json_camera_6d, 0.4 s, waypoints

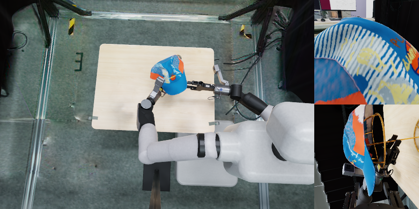R 183 -111 1156, -98 -14 13, 8 33 94, 50. L 71 -174 1272, 50 -72 48, 85 52 -11, 26. Camera 1330, 0 -20 -98
{"right": {"position": [0.183, -0.111, 1.156], "rotation": [0.170, -0.935, 0.310, 0.075, 0.326, 0.942], "gripper": 0.050}, "left": {"position": [0.071, -0.174, 1.272], "rotation": [0.168, -0.459, -0.872, 0.847, 0.520, -0.111], "gripper": 0.026}}

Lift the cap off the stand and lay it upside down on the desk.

{"right": {"position": [0.164, -0.114, 1.158], "rotation": [0.169, -0.937, 0.306, 0.073, 0.322, 0.944], "gripper": 0.046}, "left": {"position": [0.070, -0.173, 1.270], "rotation": [0.168, -0.460, -0.872, 0.847, 0.520, -0.111], "gripper": 0.023}}
